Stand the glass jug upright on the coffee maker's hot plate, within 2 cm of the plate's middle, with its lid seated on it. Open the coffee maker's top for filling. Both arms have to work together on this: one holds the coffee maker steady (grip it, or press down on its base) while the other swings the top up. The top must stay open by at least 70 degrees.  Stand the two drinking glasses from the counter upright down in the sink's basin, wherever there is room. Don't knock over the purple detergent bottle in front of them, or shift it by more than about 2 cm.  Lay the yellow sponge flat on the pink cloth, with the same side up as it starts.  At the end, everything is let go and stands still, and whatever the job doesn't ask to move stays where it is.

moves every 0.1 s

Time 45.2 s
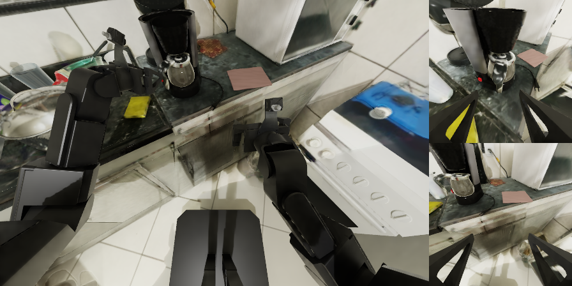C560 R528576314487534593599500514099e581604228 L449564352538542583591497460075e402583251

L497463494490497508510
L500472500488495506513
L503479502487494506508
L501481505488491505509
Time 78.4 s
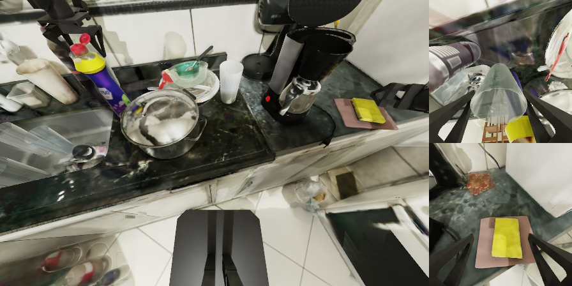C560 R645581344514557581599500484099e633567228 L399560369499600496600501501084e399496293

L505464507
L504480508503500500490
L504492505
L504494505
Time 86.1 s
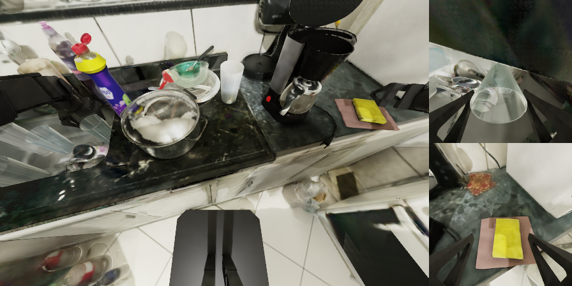C560 R645581344514557581599500484099e633567228 L368620345500600498585501553092e385529283

L500501499500500500514
L500497502
L501496503
L501496503
L501497502
L501479502
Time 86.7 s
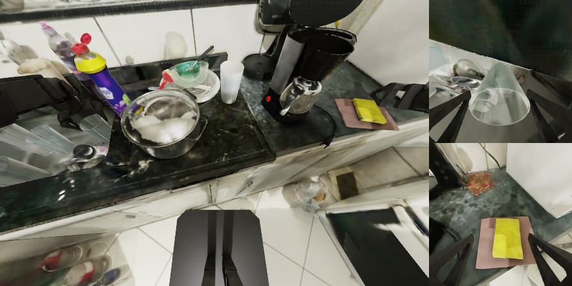C560 R645581344514557581599500484099e633567228 L368620344500600498585501553099e384528282

L500461502
L498449503
L497452499
L499457497
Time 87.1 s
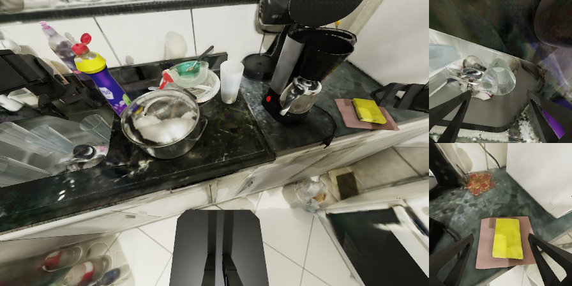C560 R645581344514557581599500484099e633567228 L368601345501600499584500554099e380519277

L500456499
L499473499
L498491499
L498503496
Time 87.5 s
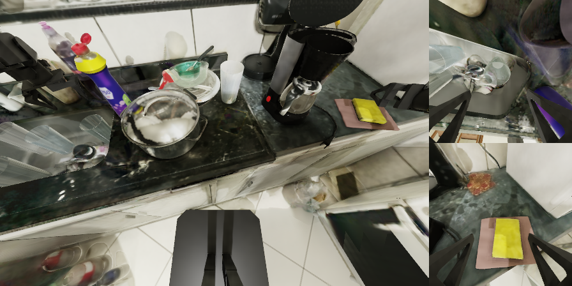C560 R645581344514557581599500484099e633567228 L369591346501600500585499553099e379514275

L497504496
L497503496
L497504496
L498503497
L498502497
L499501498
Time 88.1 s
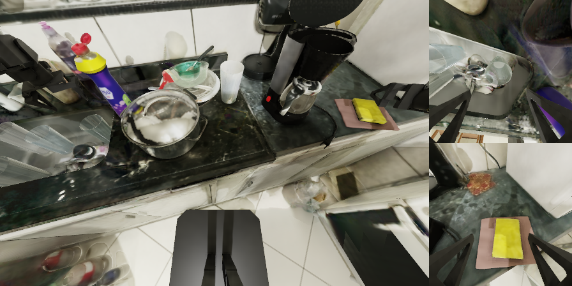C560 R645581344514557581599500484099e633567228 L368592345500600499585500553099e379514275

hold
hold
hold
hold
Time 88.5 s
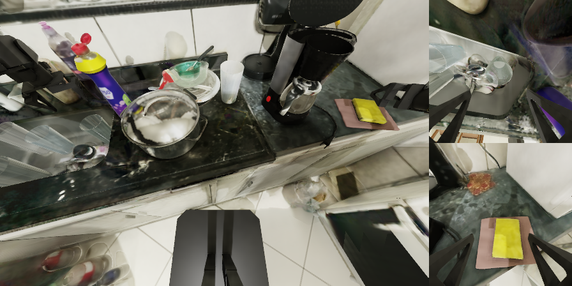C560 R645581344514557581599500484099e633567228 L368592345500600499585500553099e379514274

hold
hold
hold
hold
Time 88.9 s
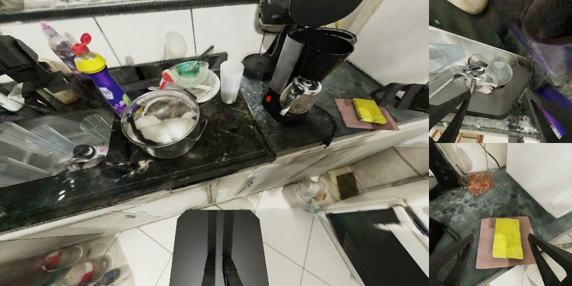C560 R645581344514557581599500484099e633567228 L368592345500600499585500553099e379514274

hold
hold
hold
hold
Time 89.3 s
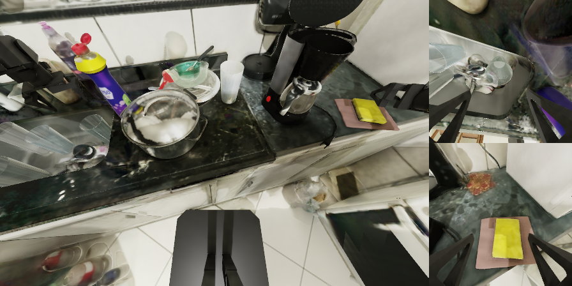C560 R645581344514557581599500484099e633567228 L368592345500600499585500553099e379514274

done
